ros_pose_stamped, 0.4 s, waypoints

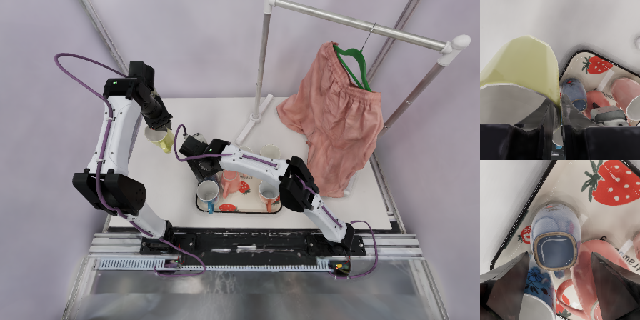R 262 161 100, 41 25 -88, 55 -83 2, 66. L 356 295 264, 41 6 -91, 44 -89 14, 7. Camera -112 16 856, 49 3 -87, 1 -100 -3
right_pose: {position: {x: 0.2617, y: 0.1606, z: 0.0997}, orientation: {x: -0.927, y: -0.280, z: -0.239, w: 0.064}}
right_gripper: {position: 0.0662}
left_pose: {position: {x: 0.3562, y: 0.2946, z: 0.2644}, orientation: {x: 0.948, y: 0.235, z: 0.212, w: 0.023}}
left_gripper: {position: 0.0070}

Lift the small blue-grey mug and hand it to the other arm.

right_pose: {position: {x: 0.2622, y: 0.1657, z: 0.0713}, orientation: {x: -0.927, y: -0.286, z: -0.234, w: 0.070}}
left_gripper: {position: 0.0000}
